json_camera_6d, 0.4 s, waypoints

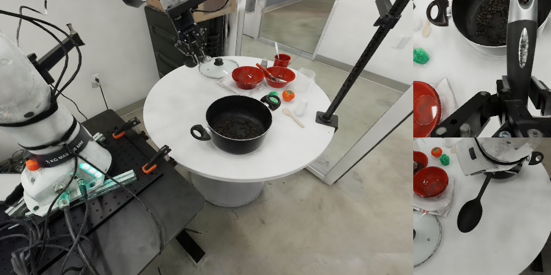R -22 -297 674, 44 81 40, -86 50 -8, 26. Camera 550, -4 -65 -76
{"arm": {"position": [-0.022, -0.297, 0.674], "rotation": [0.265, 0.309, -0.913, -0.860, 0.505, -0.079], "gripper": 0.026}}

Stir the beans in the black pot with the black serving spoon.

{"arm": {"position": [0.019, -0.277, 0.571], "rotation": [0.257, 0.000, -0.966, -0.727, 0.658, -0.194], "gripper": 0.000}}
